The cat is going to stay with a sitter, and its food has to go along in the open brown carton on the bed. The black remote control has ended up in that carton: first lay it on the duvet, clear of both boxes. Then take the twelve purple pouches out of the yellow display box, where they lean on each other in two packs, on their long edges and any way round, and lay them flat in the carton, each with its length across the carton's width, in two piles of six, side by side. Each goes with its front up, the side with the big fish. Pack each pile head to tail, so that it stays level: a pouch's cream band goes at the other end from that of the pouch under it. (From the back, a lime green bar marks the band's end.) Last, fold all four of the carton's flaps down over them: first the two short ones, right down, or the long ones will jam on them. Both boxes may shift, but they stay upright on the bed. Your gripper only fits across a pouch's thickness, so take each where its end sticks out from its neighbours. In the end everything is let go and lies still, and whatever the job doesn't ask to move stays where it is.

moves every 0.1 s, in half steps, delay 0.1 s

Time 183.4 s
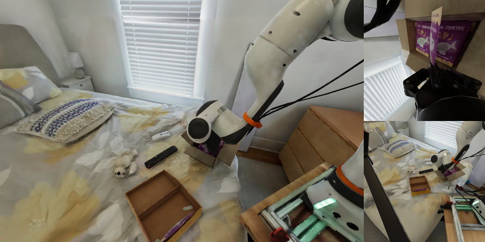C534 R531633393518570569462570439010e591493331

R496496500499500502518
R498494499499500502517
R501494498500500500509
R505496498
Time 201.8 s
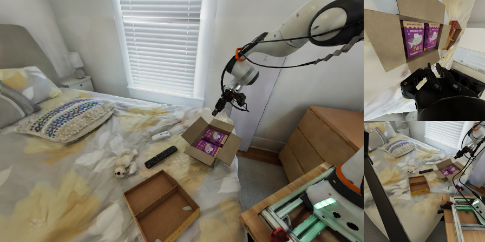C534 R555612423443569456464430438021e614497359

R650612617472478480489
R629646609474478481485
R604666597477480482494
R558674568484484483495
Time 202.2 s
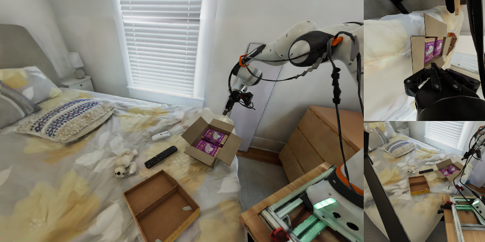C534 R579625438449564443465424445000e621518374

R522668546491486487500
R499632529495488487500
R494598517497490488500
R495558515499494488500
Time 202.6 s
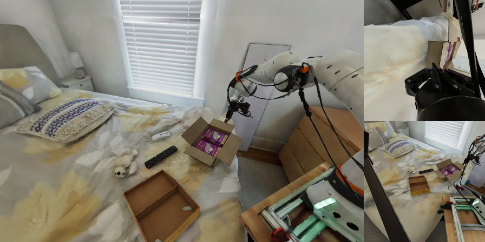C534 R582644442452563439467422447000e624539382

R500530513499496488500
R505516513501496489500
R506510510498498490500
R508512506498498490500
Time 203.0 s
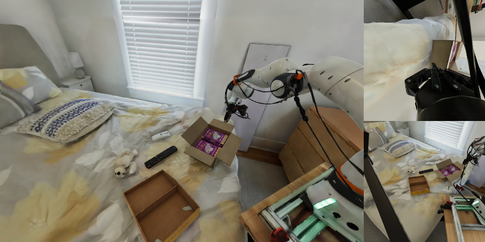C534 R581647443454563438467423446000e624545383

R507516503498498490500
R504518502499498493500
R499514502
R499506502
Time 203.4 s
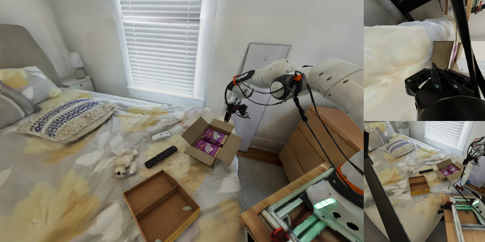C534 R582649443456564437465423446000e624547383

hold
R501496503
R500494500
R501496498
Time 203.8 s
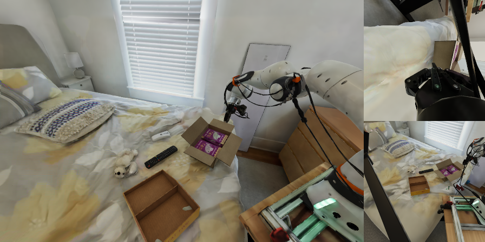C534 R582650444457565437464424446000e624549383

hold
R499498497
R499498497
R499498497
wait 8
R501498498504496500500
R501498498512490499500
R501496498522478500500
R500498500535466501500
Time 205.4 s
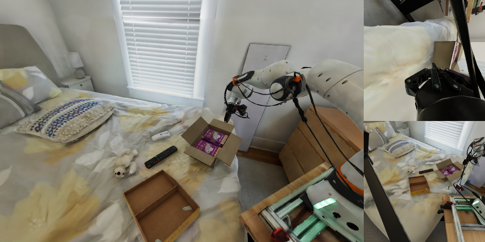C534 R583649444458566438467425443000e623546383

R500498500540460504500
R501496498544456506500
R506496496544454510500
R512496497544452515500
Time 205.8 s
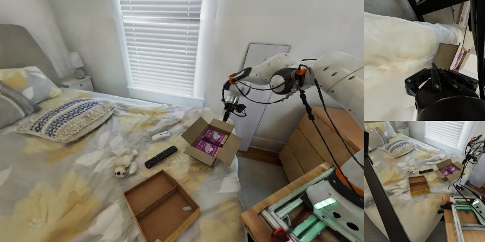C534 R581649444466575443480435427000e619539381

R517496497542452518500
R519496498541452522500
R519496498538450527500
R514494498536450531500
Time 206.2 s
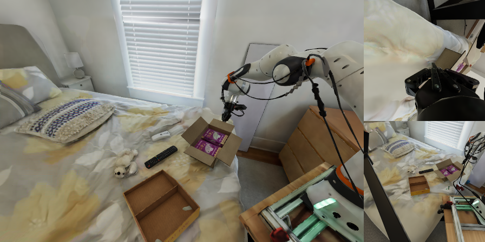C534 R581649444471582450505450414000e616529378

R511494501533448534500
R508494502531448537500
R506494505527446540500
R507494508524446543500
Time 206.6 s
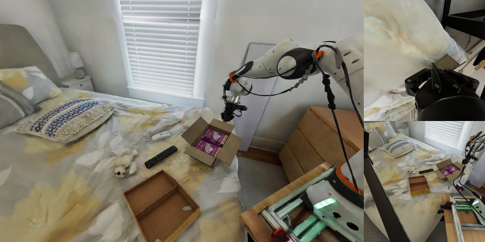C534 R582648443469583454540468414000e618524377

R508496511521444544500
R508496511518444546500
R506496510511444545500
R505496513507444546500
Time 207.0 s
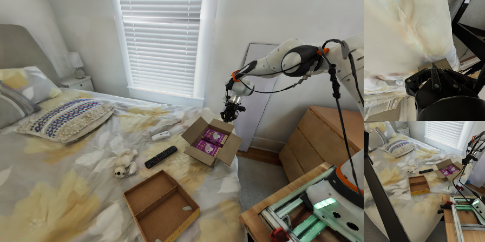C534 R582647442464580452564483425000e622523378

R503502521507454537500
R501510525504466529500
R500518527505478518500
R499518524504488511500
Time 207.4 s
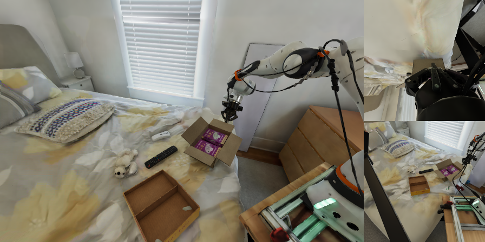C534 R583645441462574445581498441000e626527380

R499518524504492506500
R500514522503494504500
R501512521
R501512521
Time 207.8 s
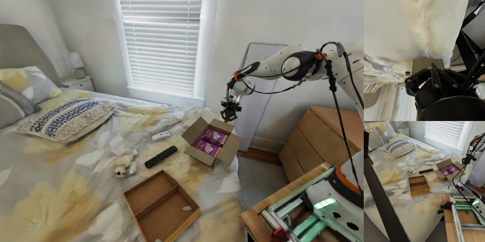C534 R582645441462574444582499443000e626530381

R502512519
R500508518
R499502515
R499496511
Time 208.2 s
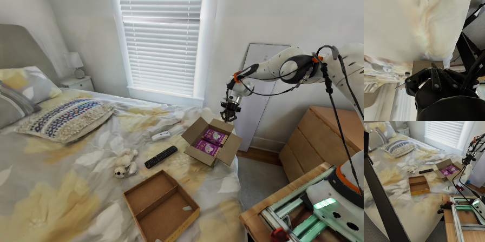C534 R583648443462574444583500444000e626532382

R497494505
R498494499
R499496497
R500498496
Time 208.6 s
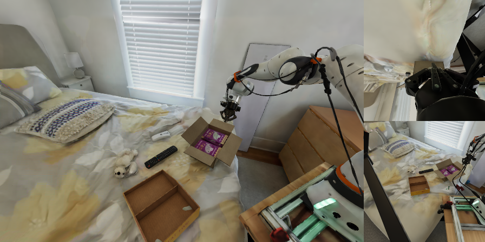C534 R583647444462574444583501444000e627533382

R500498496
R500498496
R500498496
R500498496
R500498496
R502498496
R502498496
R502498496
R502498496
R502498496
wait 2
R495506493
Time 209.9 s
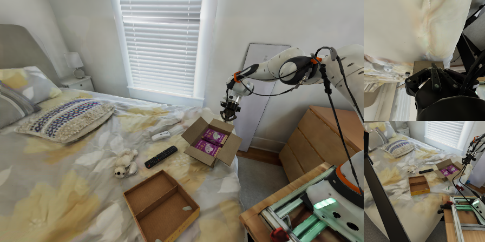C534 R583647444462574444583501445000e627533382

R489514486
R477532473
R468548465
R467540466
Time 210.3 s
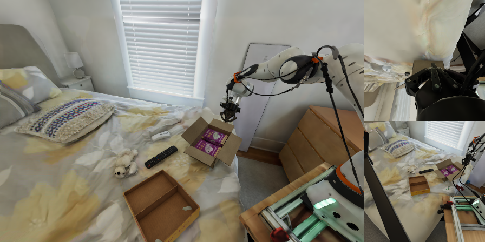C534 R582649441462573443583500445000e626532381

R473524474e500486496
R484480488e512464493
R496442498
R502410501
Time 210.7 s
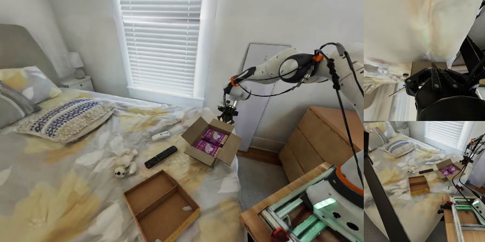C534 R577652436463573443584499446000e625530381

R503392499502506501500
R493390481
R483394463
R469414440
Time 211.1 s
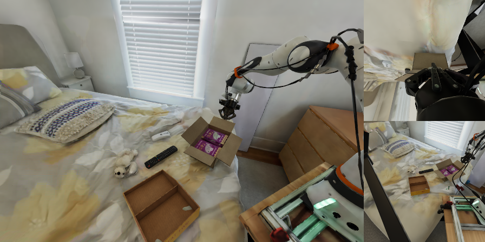C534 R576636436462574444583501445000e627519377

R459432425e508412455
R449464413e503424457
R446490409
R450524416
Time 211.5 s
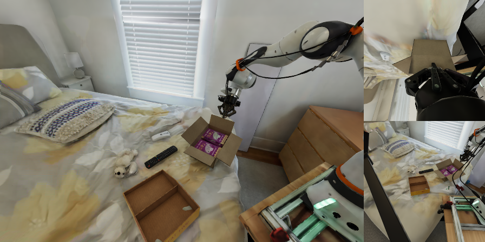C534 R569627424463573443584500446000e626508372

R455548423
R465564448503506499500
R472570466502506501500
R478558490503508504500
